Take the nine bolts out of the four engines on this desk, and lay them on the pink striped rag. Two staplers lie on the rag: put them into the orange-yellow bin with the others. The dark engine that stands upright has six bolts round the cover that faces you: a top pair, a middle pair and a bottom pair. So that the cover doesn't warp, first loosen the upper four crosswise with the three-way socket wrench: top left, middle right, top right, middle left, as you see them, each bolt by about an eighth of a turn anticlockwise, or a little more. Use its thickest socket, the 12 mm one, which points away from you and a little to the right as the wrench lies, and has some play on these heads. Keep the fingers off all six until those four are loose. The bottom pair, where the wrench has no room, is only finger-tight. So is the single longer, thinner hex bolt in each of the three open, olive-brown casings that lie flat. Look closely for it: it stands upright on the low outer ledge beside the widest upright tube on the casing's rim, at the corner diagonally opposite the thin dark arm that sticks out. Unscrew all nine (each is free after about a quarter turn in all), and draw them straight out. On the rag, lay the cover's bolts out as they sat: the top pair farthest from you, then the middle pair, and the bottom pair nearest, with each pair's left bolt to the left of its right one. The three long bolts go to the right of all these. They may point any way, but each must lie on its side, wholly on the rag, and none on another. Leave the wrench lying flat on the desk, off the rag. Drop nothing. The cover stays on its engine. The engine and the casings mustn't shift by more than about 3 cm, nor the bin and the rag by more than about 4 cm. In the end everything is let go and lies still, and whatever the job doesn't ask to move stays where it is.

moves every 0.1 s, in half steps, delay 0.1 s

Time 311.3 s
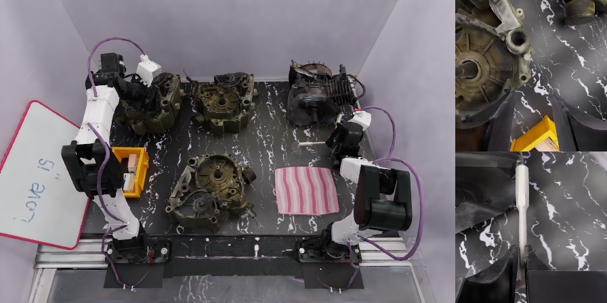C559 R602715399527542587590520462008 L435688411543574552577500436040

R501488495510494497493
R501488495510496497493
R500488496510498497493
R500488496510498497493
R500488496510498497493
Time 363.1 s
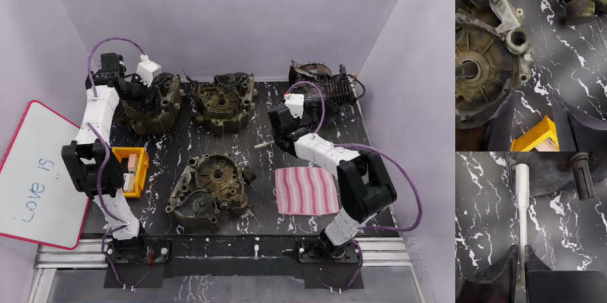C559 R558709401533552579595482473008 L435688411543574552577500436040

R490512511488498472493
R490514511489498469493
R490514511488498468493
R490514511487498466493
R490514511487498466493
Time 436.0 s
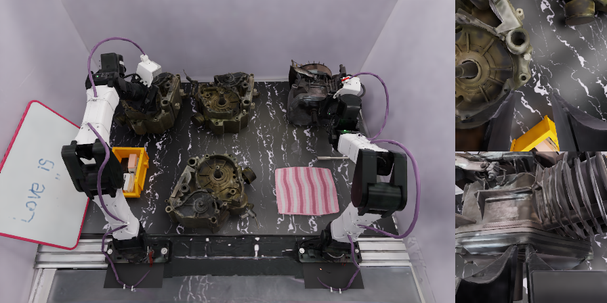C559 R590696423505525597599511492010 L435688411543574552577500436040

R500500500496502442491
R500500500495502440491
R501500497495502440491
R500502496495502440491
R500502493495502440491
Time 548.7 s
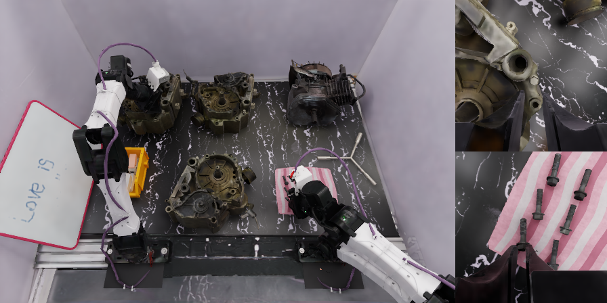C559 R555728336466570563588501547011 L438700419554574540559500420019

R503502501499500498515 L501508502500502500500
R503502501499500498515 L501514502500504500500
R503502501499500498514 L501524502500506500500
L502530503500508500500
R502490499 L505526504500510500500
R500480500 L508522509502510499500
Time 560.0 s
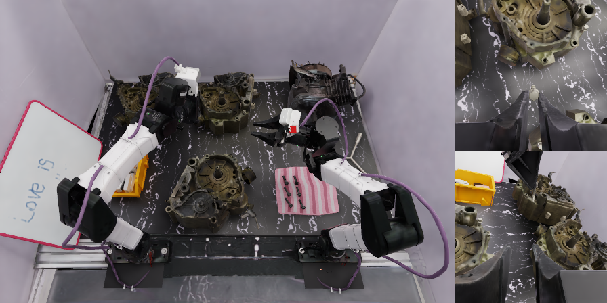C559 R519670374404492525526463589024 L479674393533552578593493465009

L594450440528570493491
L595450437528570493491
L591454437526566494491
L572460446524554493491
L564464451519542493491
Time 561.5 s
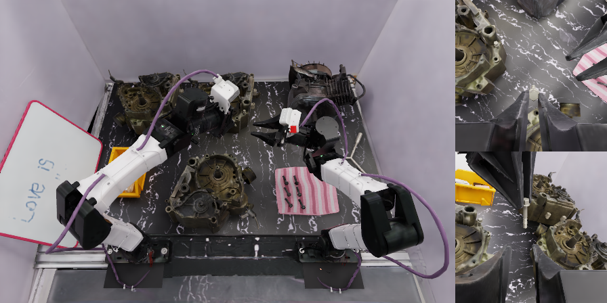C559 R519670374404492525526463589024 L505667377568542561567499426009

L521472492509508492491
L514470496509508492491
L512470497509508492491
L512470497509508492491
L511470496509508492491
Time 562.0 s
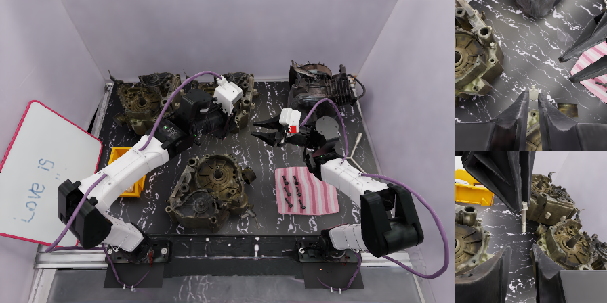C559 R519670374404492525526463589024 L507667377568541561567499426009

L510474497508506493491
L507480496506506494491
L506484494504506495491
L505490492502506496491
L500494493
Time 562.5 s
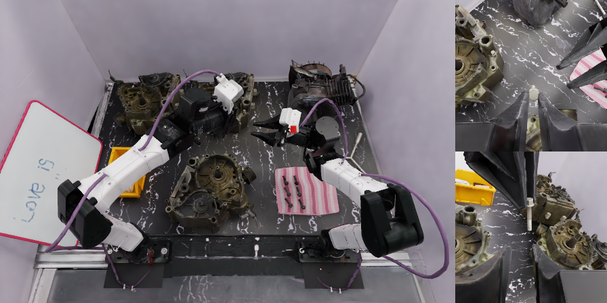C559 R519670374404492525526463589024 L508664377570537561565500424009

L499496494
L497498495
L496498498
L495500499
L497502499
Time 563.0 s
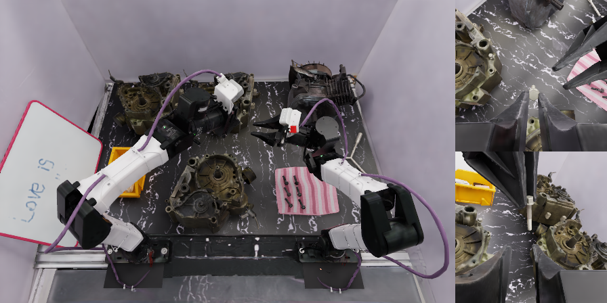C559 R519670374404492525526463589024 L508663377572536560564499423009

L497504499
L498506501
L498506501
L498508501
L499506498
R491496505 L500506500
R483492510 L500506500
R472488516 L498506501
R464484521 L498506501
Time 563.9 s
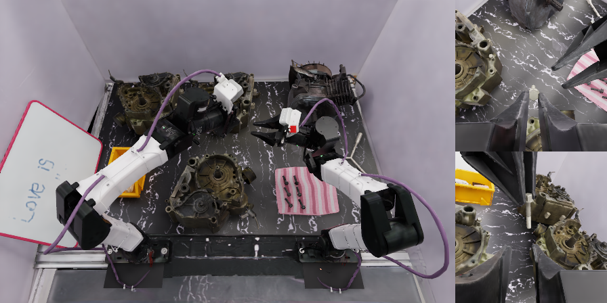C559 R519671374404492526527463589024 L508663377572536560564499423009

R459480524 L498506501
R461484525 L499506498
R471488522 L499506498
R473492518 L500506500
R474492515 L500506500
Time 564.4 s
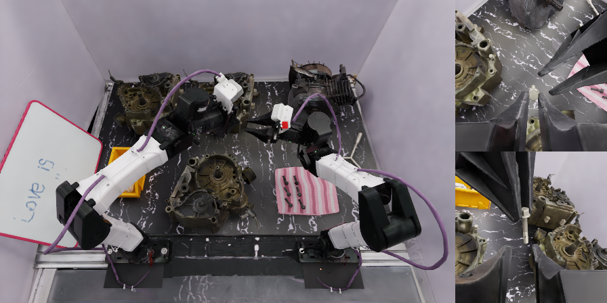C559 R514669376404492526527463589024 L508663377572536560564499423009

R471490515 L498506501
R470488516 L500506500
R470488516 L500506500
R474488515 L499506498
R479490512 L498506501
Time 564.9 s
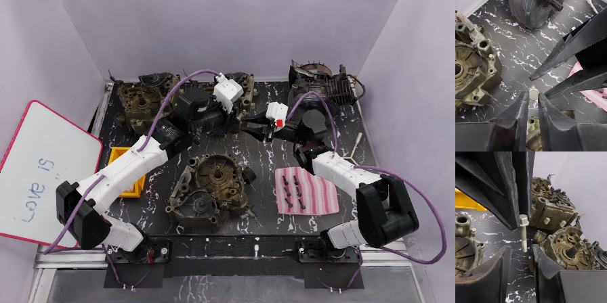C559 R510669377404492526527464589024 L508663377572536560564499423009

R486490511 L498504501
R486490508 L500504500
R486488508 L502504499
R486488508
R488490507
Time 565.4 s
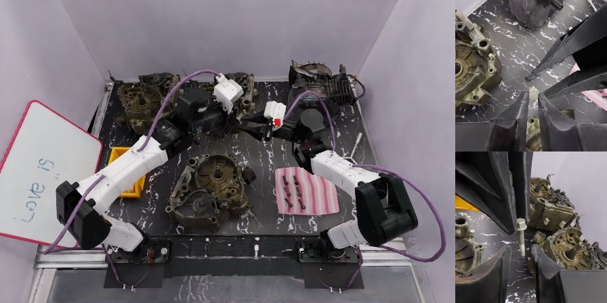C559 R509668378404492526527463589024 L508663377571536560564499423009

R493496504
hold
hold
hold
hold
R499500498501500502490
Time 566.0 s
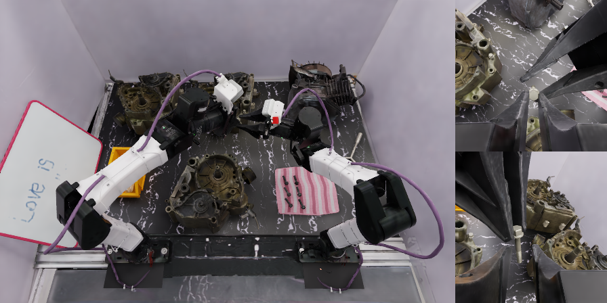C559 R508668379404492526527463589024 L508663377571536560564499423009

R498500497501500502490
R498502497501500502478
R500500496503500501485
R502500499503502501492
R504500500 L501504497
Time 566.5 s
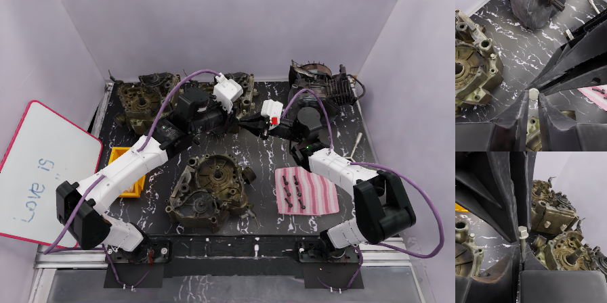C559 R508668378404492525526463589004 L508663377571536561565500424009

R504500500 L501504497
R504500500 L501504497
R504500500 L501504497
R504500500 L501504497
R504500500 L501504497
R504500500 L501504497
R503498501
R504498502
R503496501
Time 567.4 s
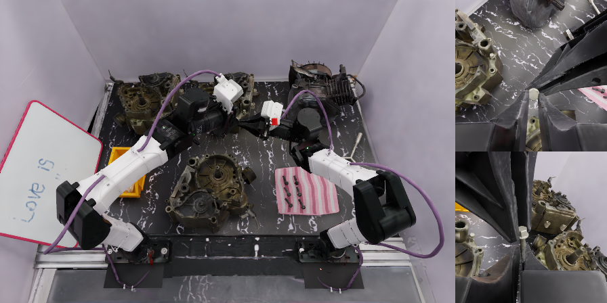C559 R508669378404492525526463589004 L508663377571536560565500424009

R503496501
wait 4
L500500500501500502514
L500500500501500502510
L500500500500498500509
L501494502
R497506495497494499497 L502490503
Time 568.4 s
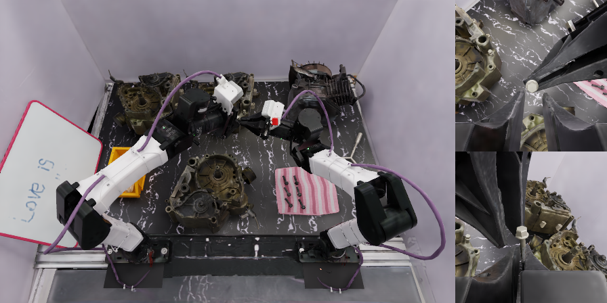C559 R508667379404491528529462588004 L507665376571538559565499424019

R497506495497494499497 L502490503
R497506495497494499497 L500490504
R496506493497494499497 L501490506
R495506496 L492482498
R496506498 L483476491
R497506499 L462472476501500502500
R498506501 L443464462499502505500
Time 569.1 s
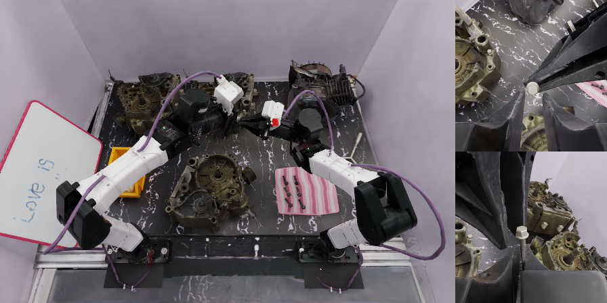C559 R508667378404491526528462588004 L507664376571538559564499423019

R512508500 L436486463491504519500
R526508496 L441510470483510534500
R553516487492506495497 L449532484476512542500
R572526476487512494497 L455548487474514546500
R563518470487512494497 L461554486475512540500
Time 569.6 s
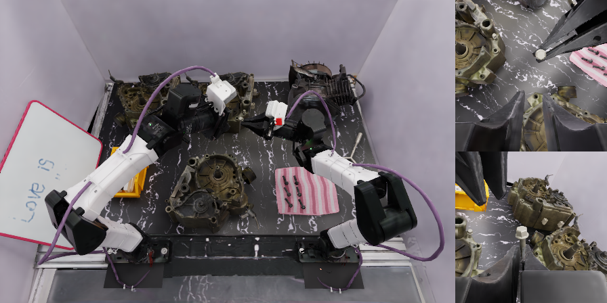C559 R514670378405493529529465589004 L499663372566551555562503422019

R559524465481518491497 L459558482473514541500
R553542468469524486497 L456550484472514542500
R560568472457532482497 L453546488471516545500
R567578476453538479497 L451552487470516548500
R571584479451542476497 L447560480468518552500
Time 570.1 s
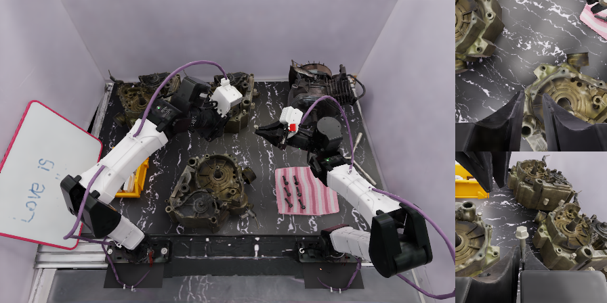C559 R524672371408501540538474589004 L495673372554574541556506417019

R574592480448544475497 L442560476466516553500
R575596477447546473497 L438556481467516554500
R578598475447546473497 L433554481469514553500
R579598472447544473497 L432552482467514554500
R580596471447544473497 L430552481467514554500
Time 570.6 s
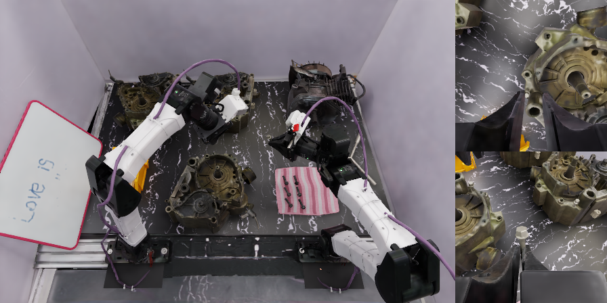C559 R535682367421524557557491582004 L489685371533592522546505411019

R580592467449544472497 L430548481468514556500
R579582465450544474497 L429548479468514556500
R578572463452544475497 L432554480471512552500
R579564465455544475497 L437558479472512547500
R577554466456542477497 L449550481478508534500
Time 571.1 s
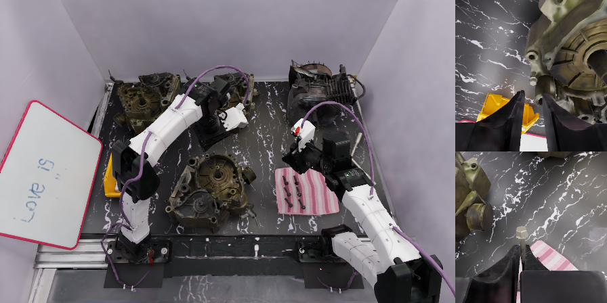C559 R548698362442552562574504567004 L482696372507600506539503408019

R578548468459542478497 L460542480484506524500
R577544466459542478497 L467526480487504517500
R576548464459542478497 L475512485491504512500
R575550462456542477497 L482500492495502508500
R575550462456542477497 L483500491494502506500
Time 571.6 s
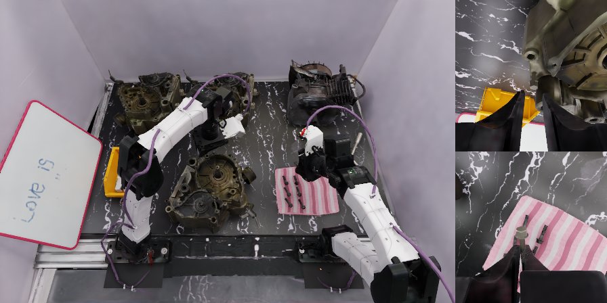C559 R561708356463573558589508546004 L479702370500600502537501407019

R575548462458540476497 L482500490494502506500
R575546462458540476497 L481500488492502507500
R574546461460540475497 L481498488492502507500
R573546462460540475497 L485496490494500506500
R560552467467532480497 L488498491496500505500
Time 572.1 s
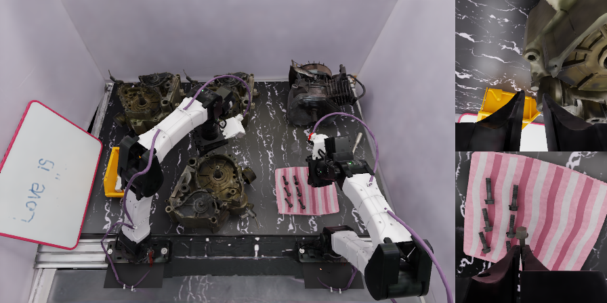C559 R573718350485589542597506522004 L479702370499600501536501407019

R546552475476524484497 L490498494
R533548481484514489497 L495498499
R521550481490508492497
R515544486494504494497
R511540491497504495497
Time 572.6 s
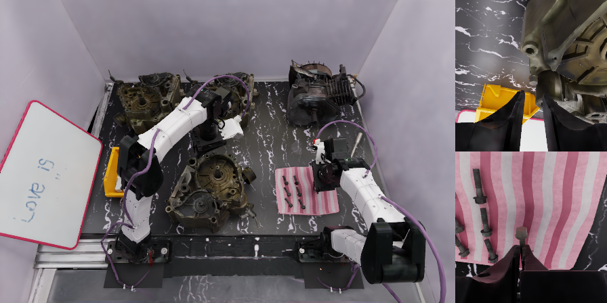C559 R577727348493594534599503512004 L477702369497600499536500407019

R509532495499502494497
R510528497499502494497
R509524495
R510522494
R508524490
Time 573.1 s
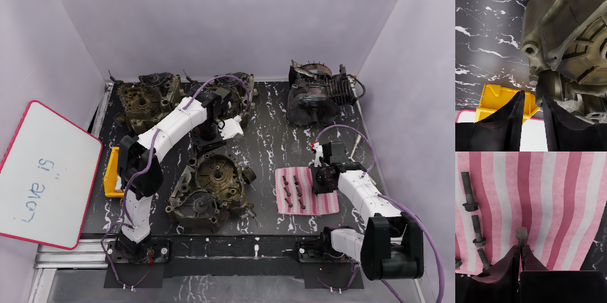C559 R578731348494594535599503511004 L477702369497600499536500407019

R508526490
R507522489495500496497
R507516489495500496497
R507510489
R507508489
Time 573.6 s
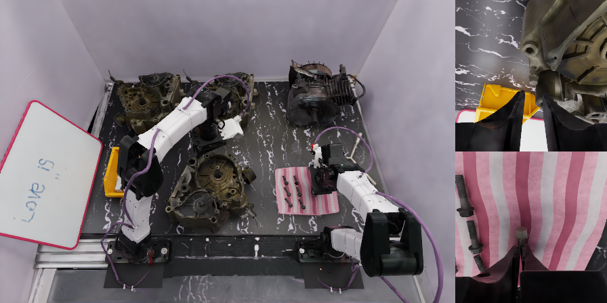C559 R578733349494594535599503511004 L477702369497600499536500407019

R506508487495500496497
R508510486495500496497
R506508487495500496497
R506506490
R504502495
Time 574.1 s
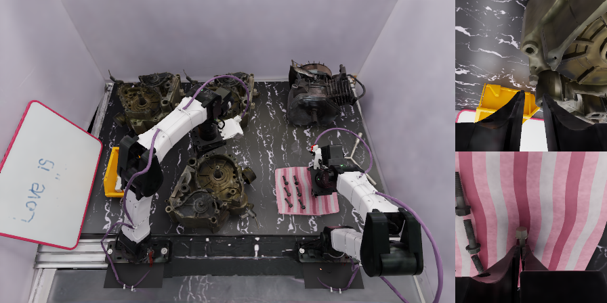C559 R578734348495594534599502511004 L477702369497600499536500407019

R504502495
R501502495
R501502495
R500500496
R500500496
hold
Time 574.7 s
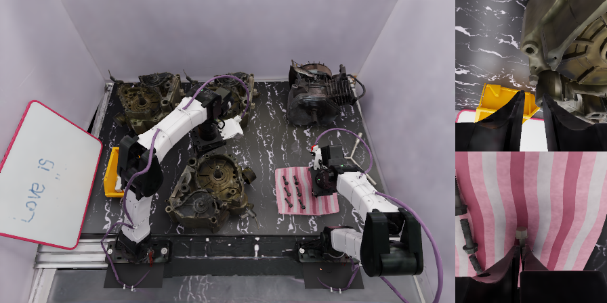C559 R579734347496594533599501510004 L477702369497600499536500407019

hold
hold
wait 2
R499500503502500499517 L500506500
R499500503502500499517 L500512500500502500500
R501500502502500499515 L499522498
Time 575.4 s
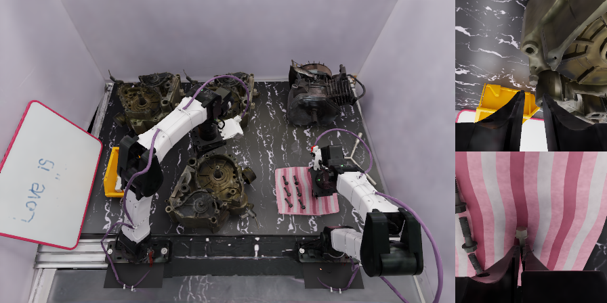C559 R579734347496594533599501511019 L477702369497600499536500407019

R501500502 L499530498498506501500
R501488502 L500532500500506500500
R499476503 L501528502502506499500
R499460503 L501522502
R499450505 L501514502
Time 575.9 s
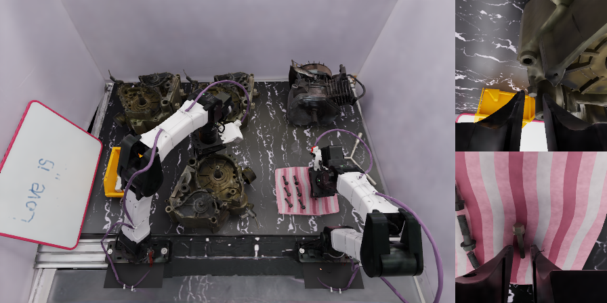C559 R579734345496595531599501510020 L477707369496600497535499406019

R498442513 L501508502
R499446514 L501504502
R499454510 L500504500
R500464507
R500464507
